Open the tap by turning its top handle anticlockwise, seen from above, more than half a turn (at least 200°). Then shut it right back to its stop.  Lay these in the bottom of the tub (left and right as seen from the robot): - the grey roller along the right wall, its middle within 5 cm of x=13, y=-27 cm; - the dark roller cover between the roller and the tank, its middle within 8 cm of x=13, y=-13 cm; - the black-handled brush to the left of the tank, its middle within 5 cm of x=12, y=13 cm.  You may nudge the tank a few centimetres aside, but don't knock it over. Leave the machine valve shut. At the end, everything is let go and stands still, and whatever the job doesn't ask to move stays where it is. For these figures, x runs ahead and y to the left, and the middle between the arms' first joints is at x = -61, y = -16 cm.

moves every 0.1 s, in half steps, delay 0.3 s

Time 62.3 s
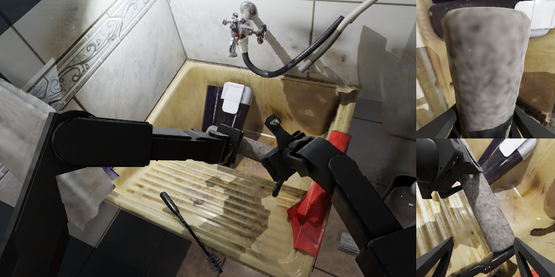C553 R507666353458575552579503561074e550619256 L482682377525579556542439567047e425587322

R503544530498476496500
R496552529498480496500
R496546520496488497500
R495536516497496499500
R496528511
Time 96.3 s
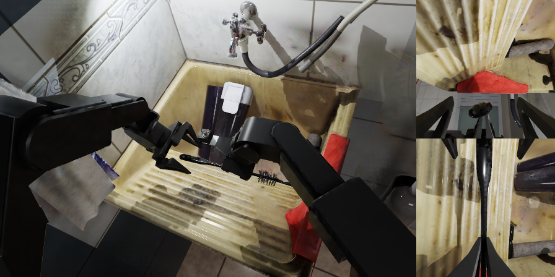C553 R480659341463591515538500593006e537608270 L456662352562575475538499592079e423571312

hold
hold
R505492502
R508482503
R509484505
R504492505
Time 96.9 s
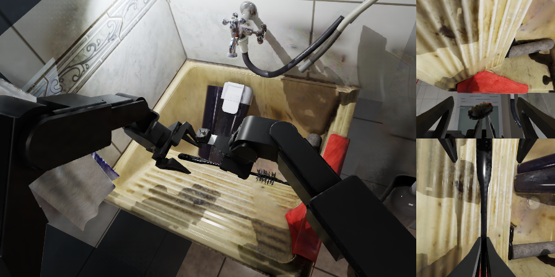C553 R479659342462591515538500593006e537608270 L456662352562575475538499592079e423571312

hold
hold
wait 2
L500500500500500500460
L500500500500500500460
L500500500500500500460
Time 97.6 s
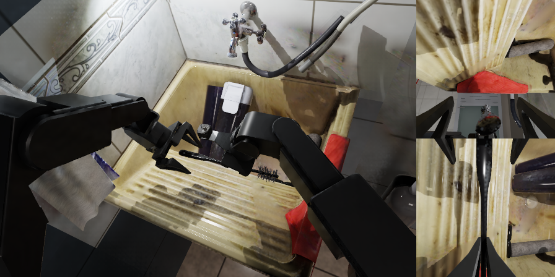C553 R481657343462591516539500592006e537607270 L456662352562575475538499592079e423571312

L500500500500500500460
L500500500500500500471
L500500500498500501485
L500500500500500500485
L500500500500500500485
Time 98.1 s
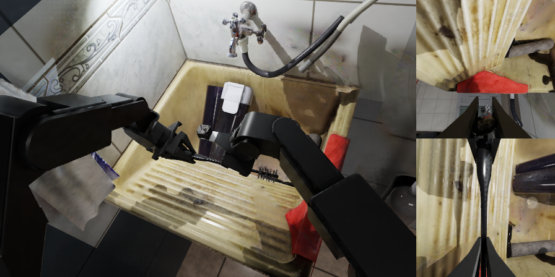C553 R480657342462591516538500593006e537607270 L456662352562575475538499592016e423571312

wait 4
R500500500500500500525
R500500500500500500525
R500500500500500500520
hold
hold
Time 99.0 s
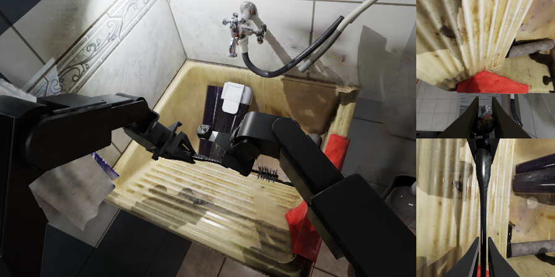C553 R480657343462591516538500593018e537607270 L456662352562575475538500592016e423571312

hold
hold
R513460494500500500512
R526420489500500500512
R548416488507512505512
R562440485512524512507e545468433
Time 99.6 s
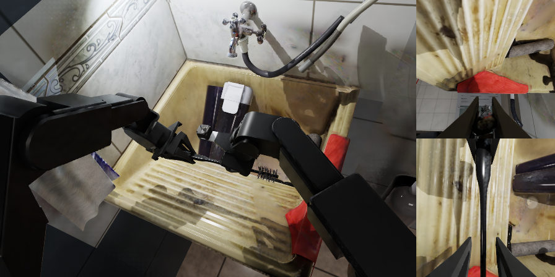C553 R480657342462591515538501593032e537607269 L456662352562575475538500592016e423571312

R575474468511528519506e567492414
R570490457509526518500
R562494454508524516500
R562496454511524517500
R561498457511524517500
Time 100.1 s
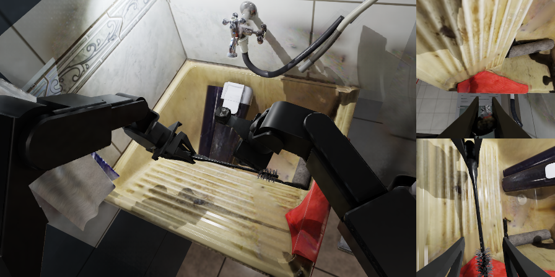C553 R491642340456585527552499586047e545601258 L456662352562575475538500592016e423571312

R558500456511526519500
R554504460510526520500
R550506457510524520500
R550502462511524519500
R550504460511524519500
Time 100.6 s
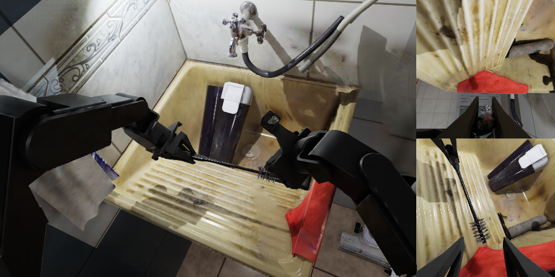C553 R507640333452574547571502570047e556605238 L456662352562575475538500592016e423571312

R530504470505514511500
R524506472504512509500
R523498478508516512500
R525504470506516513500
R522504476502510508500
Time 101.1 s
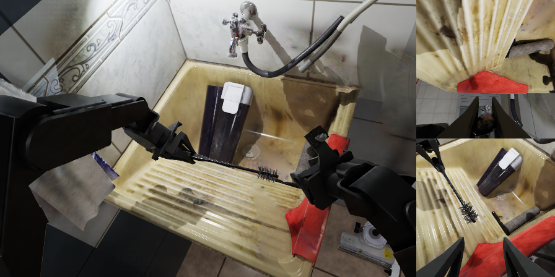C553 R518641327453563562583508555047e562610222 L456662352562575475538500592016e423571312

R511502481501506506500
R510498484504506507500
R513500480504508507500
R518504482503510505500
R512502483504506507500
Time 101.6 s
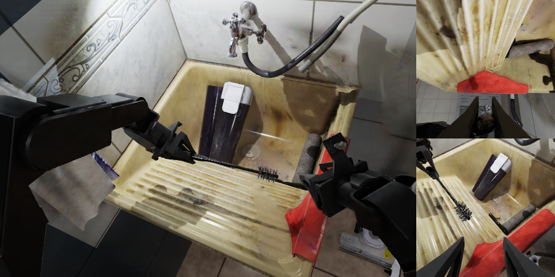C553 R523641325456557569588512547047e563612216 L456662352562575475538500592016e423571312

R511502481504506507500
R514502482503508505500
R505500484
R498500487
R497500490
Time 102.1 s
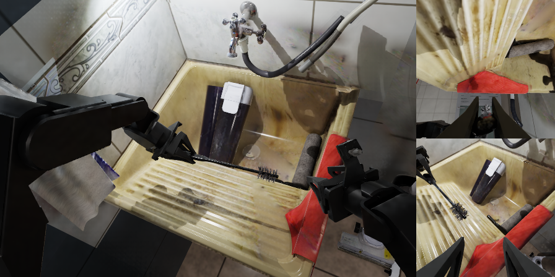C553 R527641323458553574590515540047e563613212 L456662352562575475538500592016e423571312

R500500491
R500500491
R500500491
R500500491
R500500496
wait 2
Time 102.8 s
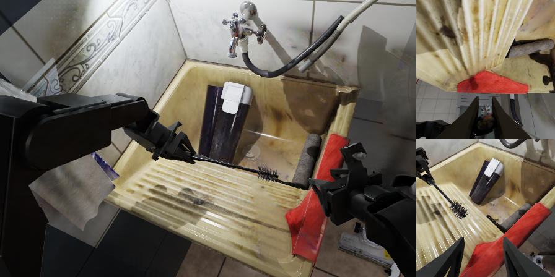C553 R527641322459552574591516539047e564614210 L456662352562575475538500592016e423571312

hold
L502502504e499502503
L507502514504496498490e499504503
L514508529510490497490e499506507
L522508545514484497490e499508507
L525510557516480497490e499512512
L528514571519476497490e501518515
L528516580519470497490e500522518
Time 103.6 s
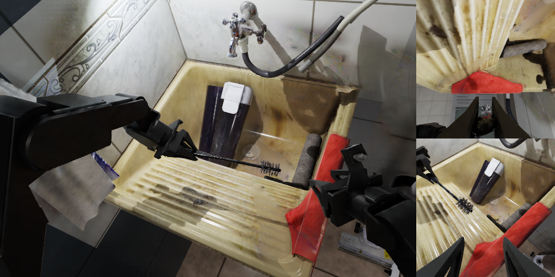C553 R527641321458552574591516539047e564614210 L458662355563575482533495594016e424572312

L523514589520464499490e500522518
L515510595518456500490e498522519
L505508598513450500490e498522519
L491510596508446503490e497524521
L476514592502442504490e495526522
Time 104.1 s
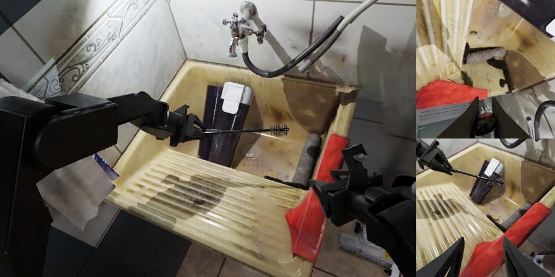C553 R527641321458552575591516539047e564614210 L465663375564576515505477597016e424575314

L465516584495440504490e492526524
L455522571491438504490e492526524
L451526555485438501490e494526523
L448534534477442502490e493526521
L449536523474444502490e493526521
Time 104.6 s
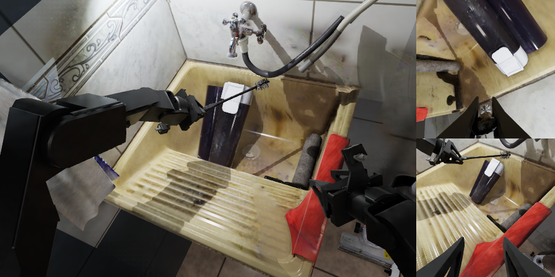C553 R527641321458552575591516539047e564614210 L460665397542578547456472586016e425579317

L453534509470446499490e492524520
L461534497470452497490e493522517
L471532490471460494490e493520517
L476530487473466495490e492520515
L481526489478472495490e492518515
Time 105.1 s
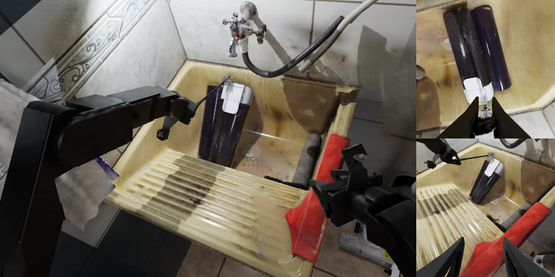C553 R527641321458552575591516539047e564614210 L449672401515589542419487557016e425583320

L488520490481480494490e493514512
L491514495489488496490e492510511
L489510505495494498490e491508509
L494508505
L493508508
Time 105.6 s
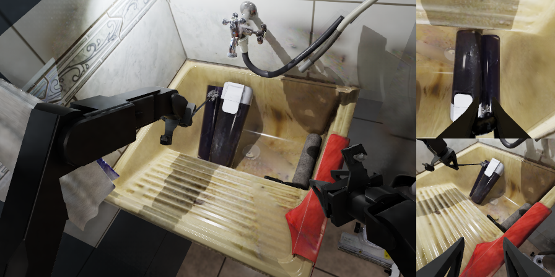C553 R527641321458552575591516539047e564614210 L445677396509596526407498537016e425586322

L490508507
L490508507
L493508504
L498504501
hold
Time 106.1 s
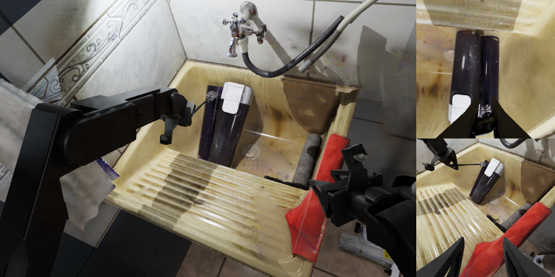C553 R527641321458552575591516539047e564614210 L445677397508596525407499536016e425586322

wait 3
L504510500e505508502
L515524499495502503490e512526507
L517532498493504504490e515534508
L518520500e513524505
L508508503
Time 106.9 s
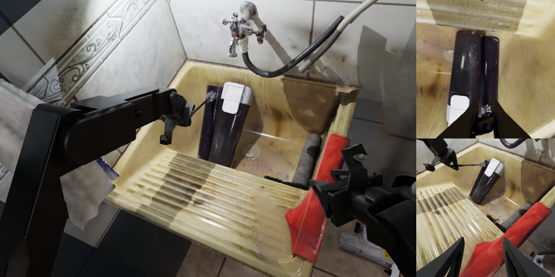C553 R527641321458552575591516539047e564614210 L444679397509597524406500535016e424588323

L506504499
L505504497
L505504497
L505504497
L505504497
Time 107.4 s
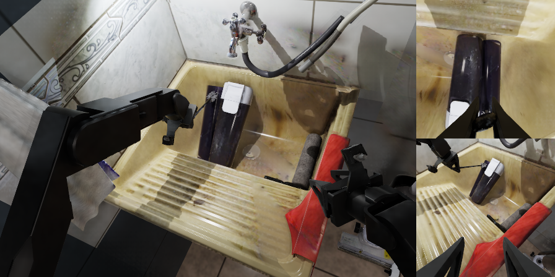C553 R527641321458552575591516539047e564614210 L445681397509597521406501535016e425591324

L505502497
hold
hold
hold
hold
L512502497500502500490e508504498
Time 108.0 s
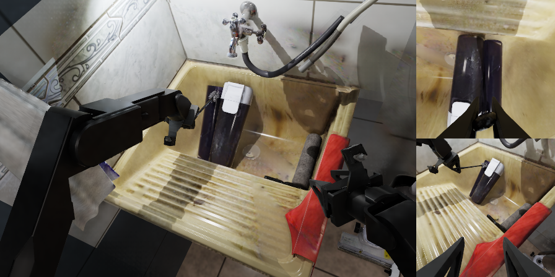C553 R527641321458552575591516539047e564614210 L446682397509597521407500536016e426592324

L533510490501506502490e517510494
L544512485500508500490e522512494
L530508490e512508497
L519498493
L512496497
L512496497
L512496497
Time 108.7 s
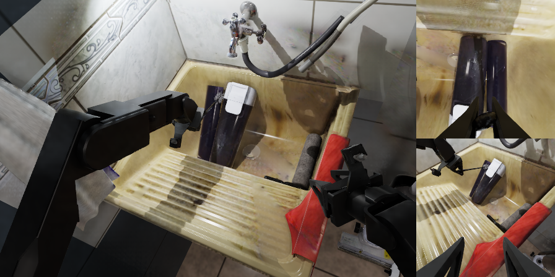C553 R527641321458552575591516539047e564614210 L450684396508597521408499538016e429593323

L512496497
L510496497
L505498497
L504498498
hold
hold
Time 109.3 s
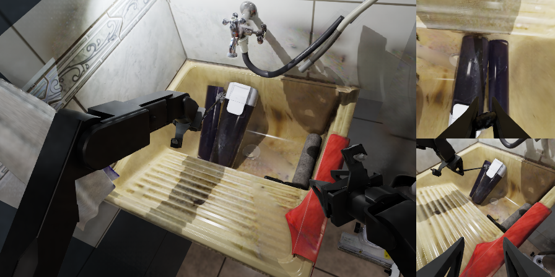C553 R527641321458552575591516539047e564614210 L451684396509597521408500539016e429593323

L505500496498502501490e502500499
L511504490495502503490e503504501
L513506489495502503490e501506502
L510506493e501506502
L500510496
L493510499
L493510499
